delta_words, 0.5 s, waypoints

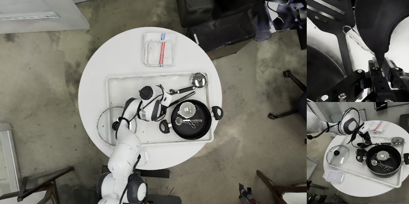R 78 1467 99, 32 95 3, -29 7 95, 12. Camera 1526, 0 100 4, 100 0 0

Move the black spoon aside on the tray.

R left 186 up 17 away 21 ccw 4 tipleft 1 close 12
